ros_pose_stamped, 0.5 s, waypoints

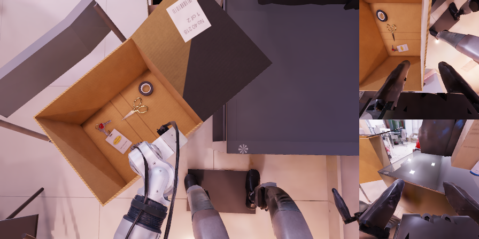R 196 -225 101, 90 36 -25, 37 -93 -1, 79. L 253 297 178, -9 8 -99, -75 -66 1, 55. Camera 299 208 846, 9 4 -100, 3 -100 -3
right_pose: {position: {x: 0.1962, y: -0.2253, z: 0.1005}, orientation: {x: -0.776, y: -0.149, z: -0.602, w: 0.119}}
right_gripper: {position: 0.0792}
left_pose: {position: {x: 0.2531, y: 0.2965, z: 0.1779}, orientation: {x: -0.909, y: 0.414, z: 0.055, w: 0.017}}
left_gripper: {position: 0.0545}

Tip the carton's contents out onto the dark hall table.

right_pose: {position: {x: 0.1961, y: -0.2253, z: 0.1005}, orientation: {x: -0.776, y: -0.149, z: -0.601, w: 0.120}}
left_pose: {position: {x: 0.2457, y: 0.3026, z: 0.1012}, orientation: {x: -0.910, y: 0.411, z: 0.057, w: 0.016}}
left_gripper: {position: 0.0537}
